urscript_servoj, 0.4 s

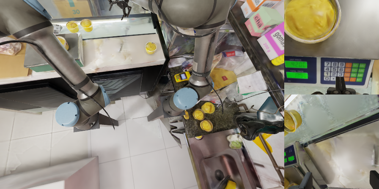R joints -65 -124 -73 -65 125 50, 666 25 201, -12 55 -83, -42 -79 -46, 87. L joints -61 -126 -63 -89 98 203, 656 558 173, -21 7 -97, -8 99 9, 0. Camera -113 -3 746, 29 -12 -95, -15 -99 7
servoj([-1.1266, -2.1637, -1.2682, -1.1399, 2.1745, 0.8755]) # right
rq_move(1) # right
servoj([-1.0710, -2.1970, -1.1046, -1.5516, 1.7187, 3.5394]) # left
rq_move(255) # left

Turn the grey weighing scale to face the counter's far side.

rq_move(0) # right
servoj([-1.0993, -2.2932, -0.9533, -1.6629, 1.7113, 3.5101]) # left
